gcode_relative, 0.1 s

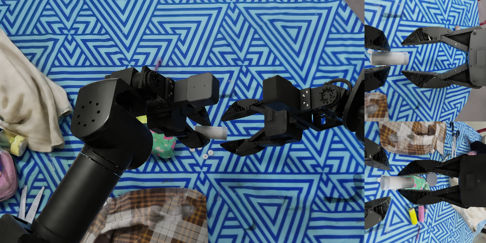R 455 -84 120, 24 69 -68, 95 -33 0, 50. L 466 -49 114, -18 -52 -84, -95 32 0, 27. Camera 160 86 1098, 33 -9 -94, -27 -96 0

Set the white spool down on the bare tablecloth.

T1 G91 G1 X-0.1 Y1.7 Z-1.3 A0.0 B0.0 C0.0 S45.2
T2 G91 G1 X0.0 Y0.0 Z0.0 A0.0 B0.0 C0.0 S15.4
